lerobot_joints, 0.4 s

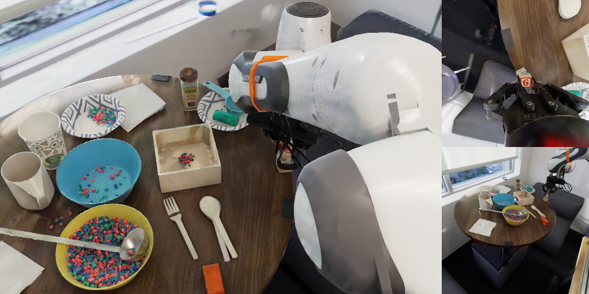R joints -12 22 -20 -106 10 128 27, 550 -324 57, 1 0 -100, 90 44 1, 30. Camera 130 184 787, 53 -41 -74, -63 -78 -2
{"j1.pos": -12.4, "j2.pos": 22.1, "j3.pos": -19.9, "j4.pos": -106.1, "j5.pos": 9.8, "j6.pos": 128.1, "j7.pos": 26.7, "grip.pos": 35}

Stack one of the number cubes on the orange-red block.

{"j1.pos": -6.4, "j2.pos": 6.9, "j3.pos": -19.3, "j4.pos": -120.3, "j5.pos": 3.0, "j6.pos": 127.8, "j7.pos": 26.7, "grip.pos": 0}
